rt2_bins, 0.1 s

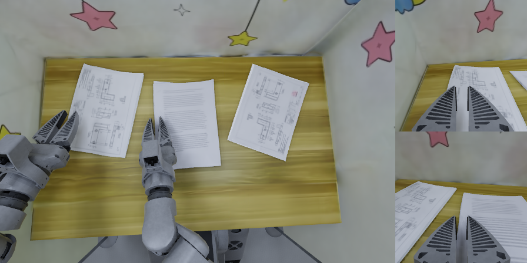R 516 134 32, 84 12 -53, 14 -99 -1, 24. L 531 376 88, 84 -8 -54, -10 -100 0, 25. Base. Camera 394 31 637, 14 -5 -99, -4 -100 5

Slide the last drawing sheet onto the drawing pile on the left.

0 128 129 128 128 129 128 195 128 128 128 128 128 128 200 128 128 128
